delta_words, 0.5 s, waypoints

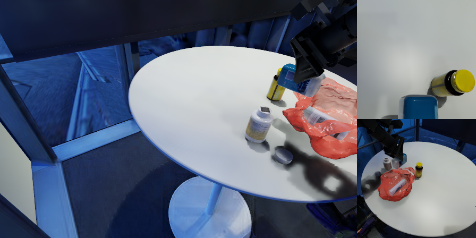R 329 220 455, -23 77 59, 74 -25 62, 40. Camera 371, 2 64 77, 100 -4 0

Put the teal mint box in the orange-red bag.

R right 40 up 9 near 43 tipaway 2 cw 17 tipleft 1 close 40
